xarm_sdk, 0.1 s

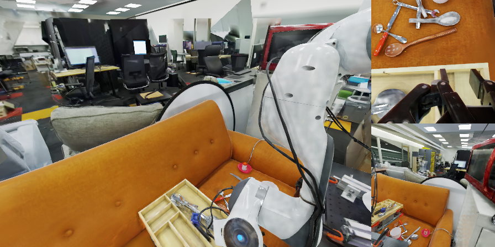R 347 217 264, 0 -54 -84, -97 21 -13, 34. Camera 335 585 903, 54 -68 -49, -79 -61 -3
arm.set_servo_cartesian([347.2, 216.8, 263.7, -171.1, -31.6, -107.1])
arm.set_gripper_position(336)

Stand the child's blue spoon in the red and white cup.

arm.set_servo_cartesian([348.0, 255.3, 275.8, -172.4, -32.1, -103.3])
arm.set_gripper_position(329)
